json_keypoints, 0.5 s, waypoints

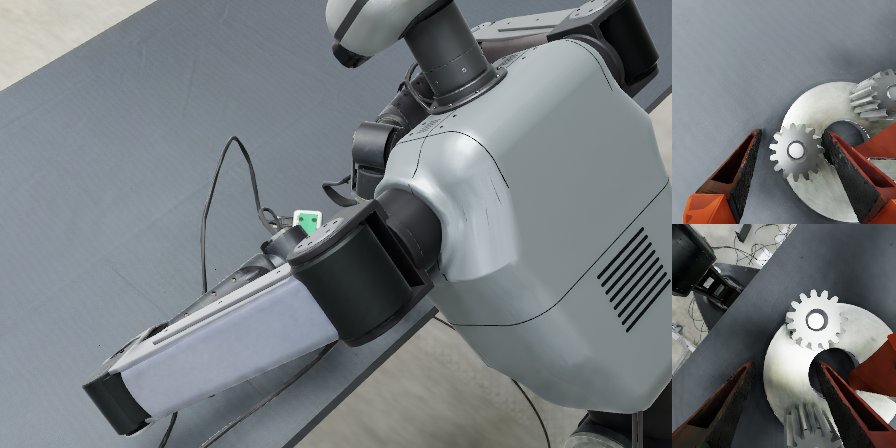R 179 -20 14, -24 33 -91, 81 59 0, 57. L 259 40 13, 32 -42 -85, -80 -60 -1, 64. Camera -390 706 1218, 43 -49 -76, -75 -66 0
{"right": {"points": [207.2, -60.0, 123.8, 147.6, -43.1, 14.1, 209.5, 2.3, 14.3]}, "left": {"points": [220.6, 90.2, 114.9, 225.7, 14.7, 12.7, 293.1, 65.1, 13.5]}}

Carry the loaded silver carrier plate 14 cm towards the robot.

{"right": {"points": [207.8, -60.7, 150.2, 149.1, -45.8, 39.4, 212.6, 0.1, 39.7]}, "left": {"points": [219.7, 91.8, 140.0, 222.7, 16.5, 37.4, 290.8, 67.3, 37.3]}}
